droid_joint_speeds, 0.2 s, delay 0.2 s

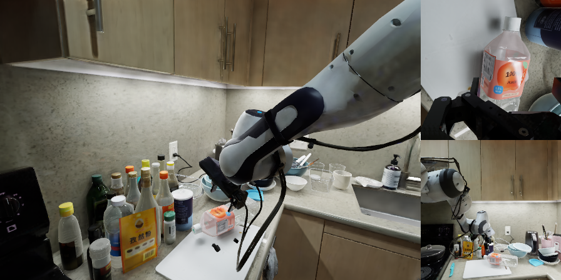R joints 13 45 -9 -89 13 159 78, 802 57 168, 41 0 -91, 90 17 40, 88. Camera 284 439 520, 82 -53 -21, -53 -85 3

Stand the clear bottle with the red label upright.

[0.03, 0.14, 0.00, 0.08, 0.05, 0.11, 0.11, 0.00]
